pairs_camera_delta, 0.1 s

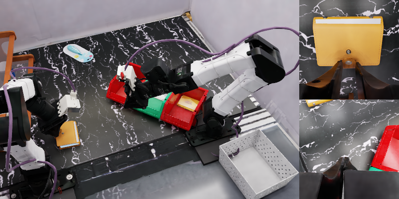R -82 15 1124, -85 25 46, 9 -80 60, 0. L -329 111 1140, 44 51 74, 28 70 -65, 20. Camera 964, 0 -68 -74

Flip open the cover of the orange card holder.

R: position x=+2 y=-2 z=-8 rotation rx=+0.3 ry=-2.9 rz=-0.8 | L: position x=-3 y=+2 z=-1 rotation rx=-1.0 ry=-0.8 rz=+0.6 grip=-20
